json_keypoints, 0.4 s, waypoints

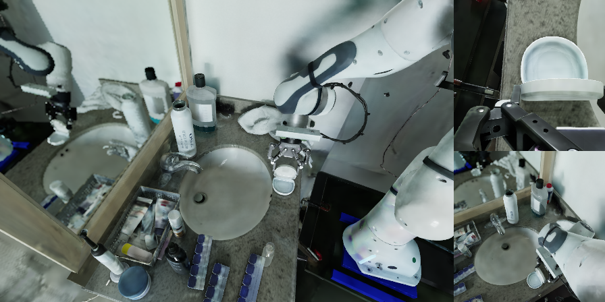R 320 -96 43, -15 53 -84, 98 22 -3, 79. Camera 293 451 700, 30 -61 -73, -90 -44 0
{"arm": {"points": [337.0, -158.9, 143.6, 271.1, -106.5, 44.8, 368.0, -84.8, 41.6]}}

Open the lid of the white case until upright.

{"arm": {"points": [348.7, -167.7, 141.4, 288.7, -104.5, 48.3, 372.5, -84.2, 48.0]}}
